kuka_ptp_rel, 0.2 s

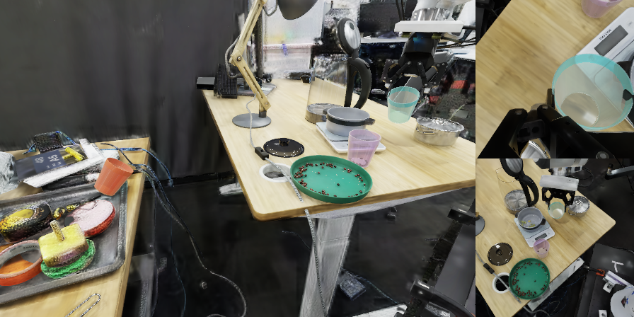R joints -26 14 -15 -120 18 116 30, 416 -286 148, -6 34 -94, 99 15 -1, 72. Camera 206 525 350, 65 -59 -49, -67 -74 -1

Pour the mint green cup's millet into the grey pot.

PTP_REL {A1 -4.07, A2 9.25, A3 1.84, A4 10.31, A5 -1.23, A6 -12.48, A7 -8.62}
GRIP(60.0)
